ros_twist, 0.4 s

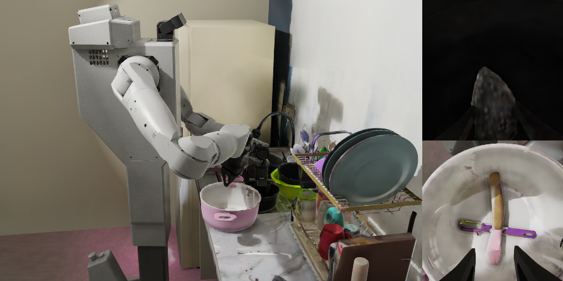R 344 -134 174, -25 12 -96, 49 87 -2, 37. L 491 17 17, -2 -29 -96, -100 5 1, 37. Base. Head 0 62. Camera 311 -1656 906, -2 94 -34, 100 2 0

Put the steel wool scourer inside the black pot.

right_twist: {linear: {x: 0.000, y: 0.000, z: 0.000}, angular: {x: 0.00, y: 0.00, z: 0.00}}
right_gripper: {position: 0.038}
left_twist: {linear: {x: 0.000, y: 0.000, z: 0.000}, angular: {x: 0.00, y: 0.01, z: 0.00}}
left_gripper: {position: 0.052}
cmd_vel: {linear: {x: 0.000, y: 0.000}, angular: {z: 0.000}}
head: {pan: 0.00, tilt: 0.00}
